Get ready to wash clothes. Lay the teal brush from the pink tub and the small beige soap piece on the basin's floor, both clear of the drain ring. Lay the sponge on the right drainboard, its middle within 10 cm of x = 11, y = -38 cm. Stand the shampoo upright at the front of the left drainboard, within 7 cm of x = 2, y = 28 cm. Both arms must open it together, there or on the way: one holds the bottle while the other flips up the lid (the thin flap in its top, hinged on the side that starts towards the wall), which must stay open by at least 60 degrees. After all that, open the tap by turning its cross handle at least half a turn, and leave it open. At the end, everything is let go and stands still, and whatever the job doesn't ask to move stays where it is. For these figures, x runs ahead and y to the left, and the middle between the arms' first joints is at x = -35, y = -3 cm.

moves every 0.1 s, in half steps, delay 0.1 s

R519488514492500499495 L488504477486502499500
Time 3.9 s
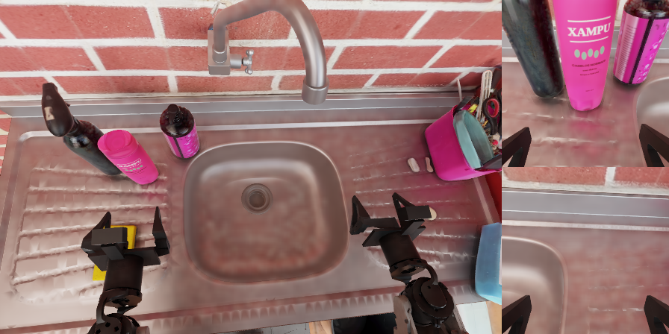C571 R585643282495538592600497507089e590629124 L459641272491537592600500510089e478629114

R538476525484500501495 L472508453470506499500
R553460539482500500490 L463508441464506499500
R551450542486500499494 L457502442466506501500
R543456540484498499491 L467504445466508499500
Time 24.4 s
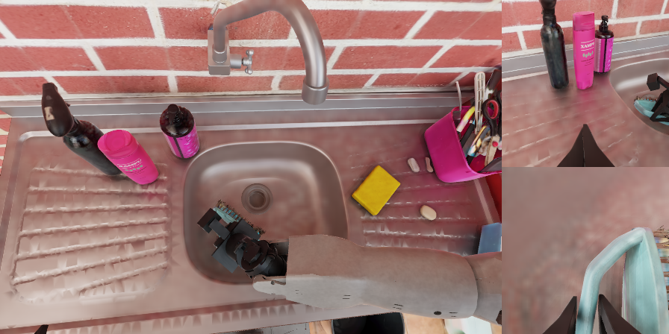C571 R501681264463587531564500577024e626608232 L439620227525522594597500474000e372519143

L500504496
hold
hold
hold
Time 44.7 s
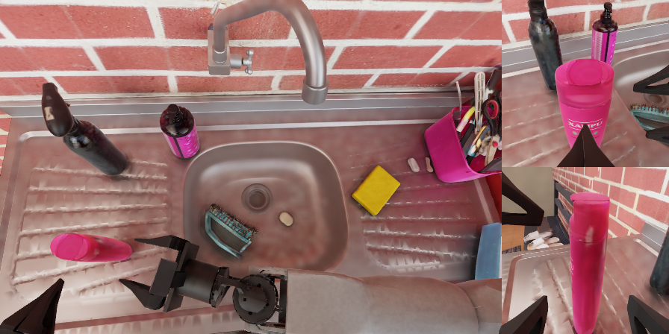C571 R463627249405517526526499597063e622617221 L444617242525537589596500473000e475619097

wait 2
R482502504
R463504509
R451502508
R449498506
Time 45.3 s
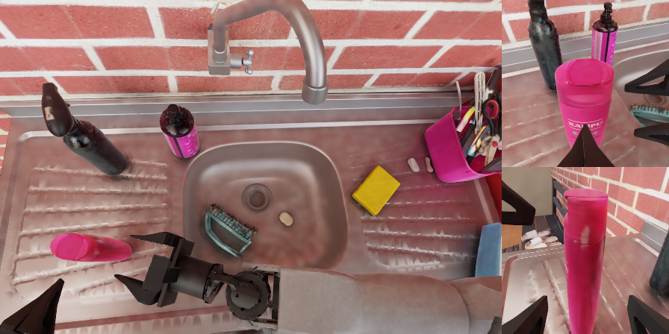C571 R459628251405518527527499596063e619618222 L444617242525537589596500473000e475619097

R451498508
R455500508
R461498507
R478496502
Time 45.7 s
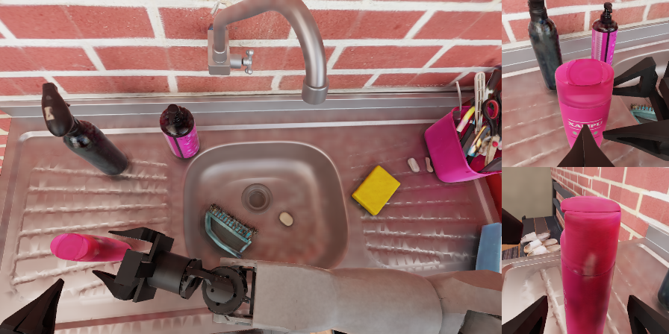C571 R451628253405518526527499596063e611620224 L444617242525537589596500473000e475619097

R484498503e482508494
R484498503e482508494
R482500504
R480502496
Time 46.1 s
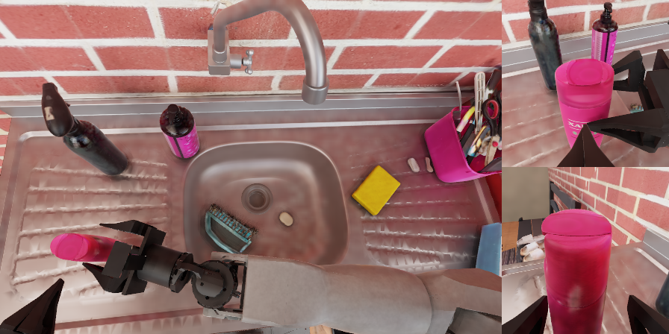C571 R448627256405517528528499596063e607621224 L444617242525537589596500473000e475619097

R482502494
R484504497
R484502497
R491502493500498500492
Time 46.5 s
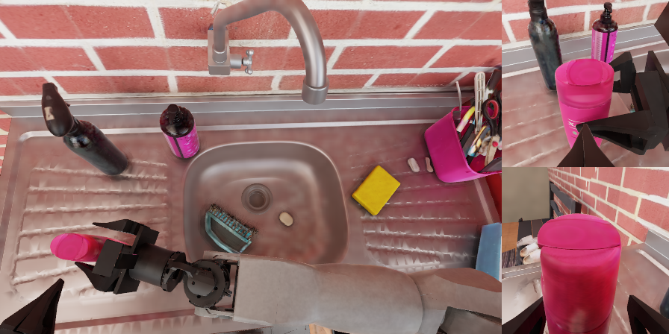C571 R445628256405517528528499596063e604621224 L444617242525537589596500473000e475619097

R495500492500496500492
R499502494500498500485
R498502496500498500485
R500502496500498500485
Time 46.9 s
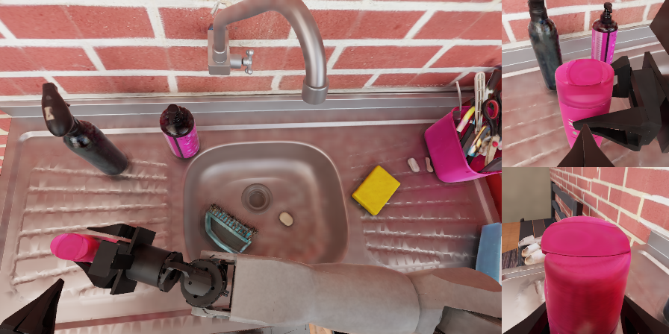C571 R444627256405517527527499596047e603621225 L444617243525537589596500473000e475619097

R500502496500498500485
R500502496500500500492
R500502496500500500485
R500502496500500500492
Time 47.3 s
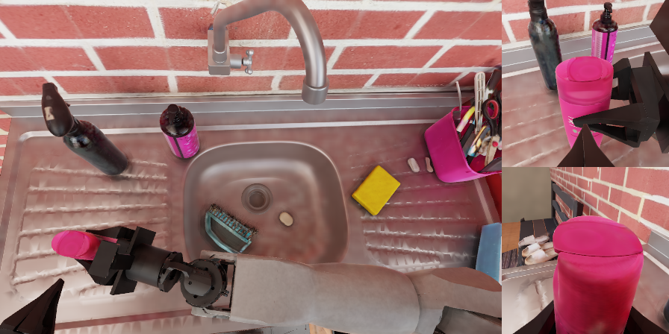C571 R444627256405517527527499596042e603621225 L444617243525537589596500473000e475619097

R500502498500500500492
R500500498500500500492
R500500498
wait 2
L508494521
L519490542
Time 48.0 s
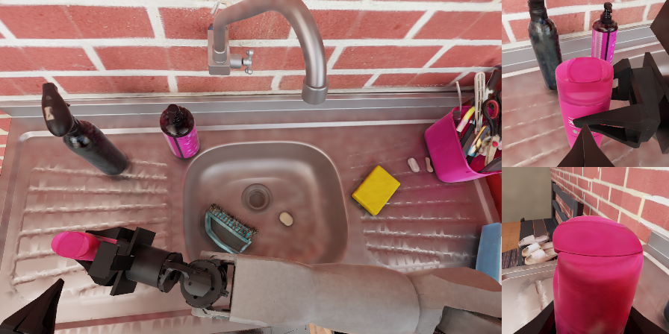C571 R444627255405517527527499596041e603621225 L444617243525538589596500474000e475620098

L518486548
L511486539
L498486520
L499482506
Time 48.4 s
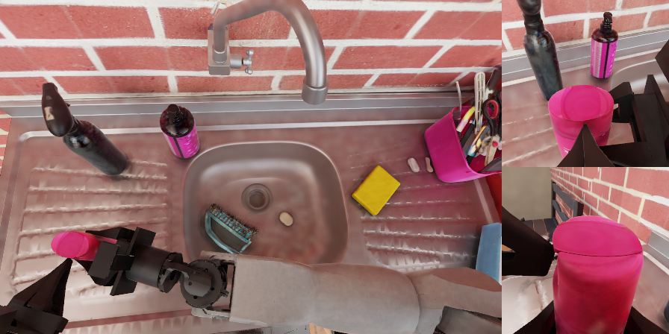C571 R444627255405517527527499596041e603621225 L446615250525537590596499474000e473624104

L502474502
L502470502
L501468506
L503470508
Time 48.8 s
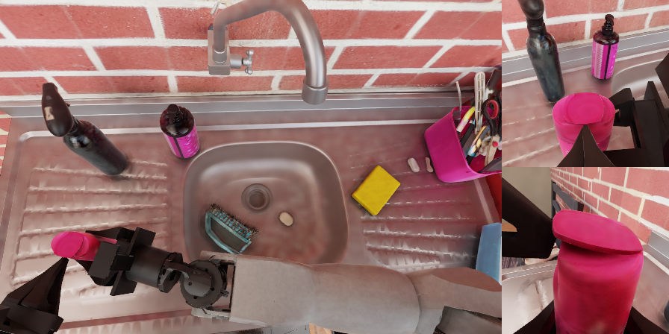C571 R444627255405517527527499596041e603621225 L446612250524538589597499474000e471625106

L507470517
L508468525
L506474525
L506484523e476506518
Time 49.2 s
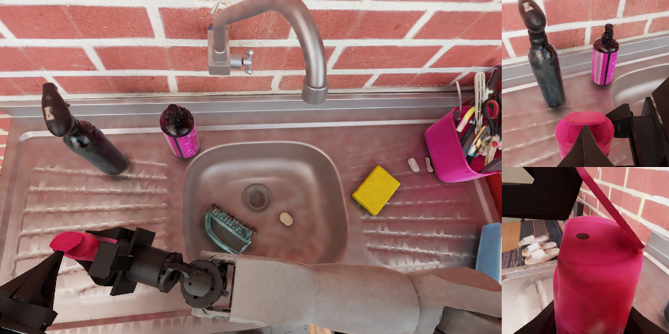C571 R444627255405517527527499596041e603621225 L447607253524538589597499474000e469627110

L505494516e479502510
L507498515
L505498514
L505498514
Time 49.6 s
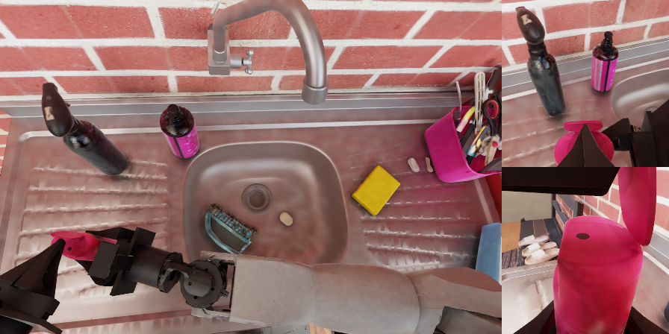C571 R444627255405517527527499596041e603621225 L448605256524538589597499474000e466628113

L501498508
hold
hold
hold
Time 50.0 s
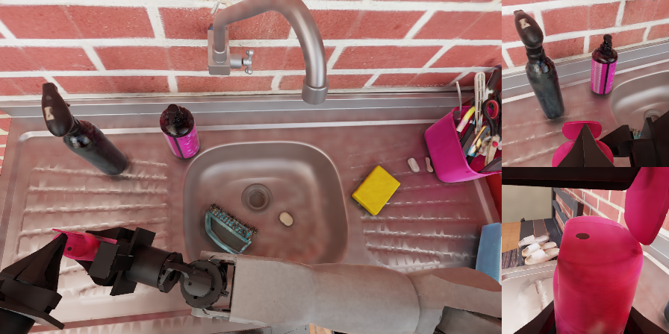C571 R444627255405517527527499596041e603621225 L448605258525537589596499473000e466628114

R500500500500500500524 L492500475506500499500
R500500500500500500524 L484498446512500497500
R500500502500500500517 L480502426514498495500
L488508423513500493500
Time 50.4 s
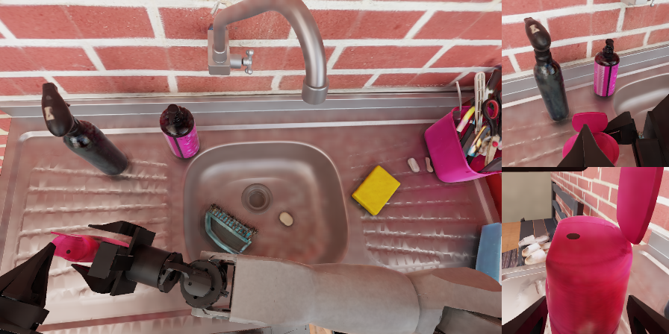C571 R444627255405517527527499596063e603621225 L445603253525531592596501474000e469626109

R527496492 L488502425515500493500
R555494485 L484500426514498495500
R577492487 L492502453506498497500
R583500493 L500506480e510484479
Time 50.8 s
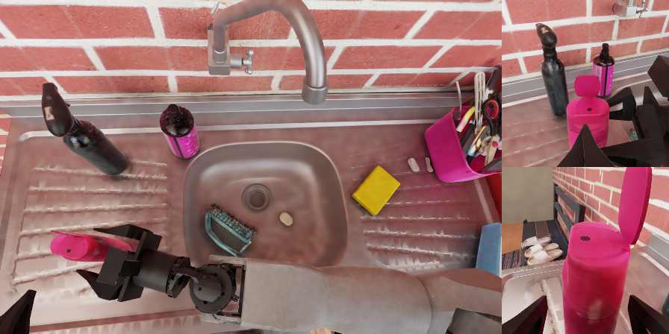C571 R449625253405516526526499597064e608620224 L442604239525522594597501474000e480619097

R575494514498498500500 L504498498
R570488528498494502500e565482489 L504496502
R562482547500494504500e554478497 L502496500
R561482557500496504500 L502496500
